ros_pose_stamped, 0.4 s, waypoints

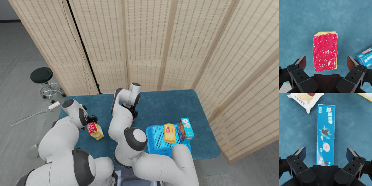R 454 66 102, -32 22 -92, 55 84 1, 85. L 337 351 187, 4 -11 -99, 43 -90 11, 85. Camera -127 -1 1154, 62 -3 -78, -3 -100 1
right_pose: {position: {x: 0.4542, y: 0.0660, z: 0.1022}, orientation: {x: -0.280, y: -0.940, z: -0.062, w: 0.186}}
right_gripper: {position: 0.0849}
left_pose: {position: {x: 0.3370, y: 0.3505, z: 0.1871}, orientation: {x: 0.974, y: 0.221, z: 0.009, w: 0.056}}
left_gripper: {position: 0.0846}

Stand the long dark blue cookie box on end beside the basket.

right_pose: {position: {x: 0.4430, y: 0.0721, z: 0.0653}, orientation: {x: -0.279, y: -0.940, z: -0.060, w: 0.185}}
right_gripper: {position: 0.0850}
left_pose: {position: {x: 0.3373, y: 0.3507, z: 0.1874}, orientation: {x: 0.974, y: 0.220, z: 0.010, w: 0.056}}
left_gripper: {position: 0.0848}
